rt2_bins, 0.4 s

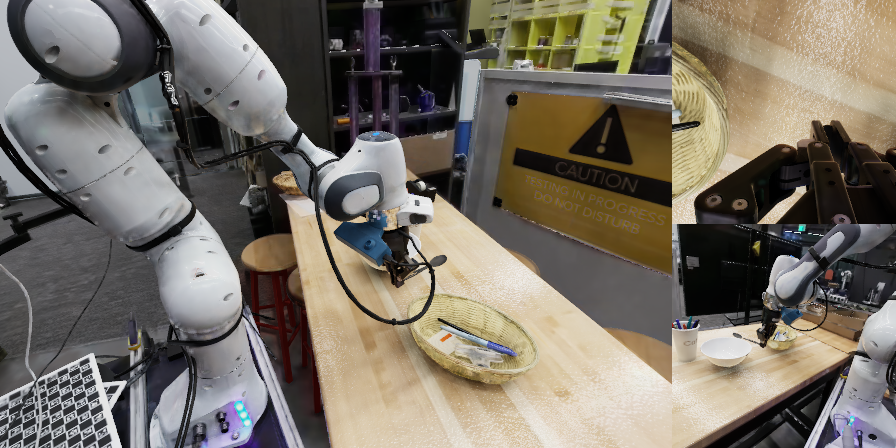R 399 -12 65, 17 2 -98, -9 100 0, 11. Camera 3 -513 543, 39 80 -46, 88 -47 -6

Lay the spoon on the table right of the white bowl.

0 128 127 113 128 127 123 254
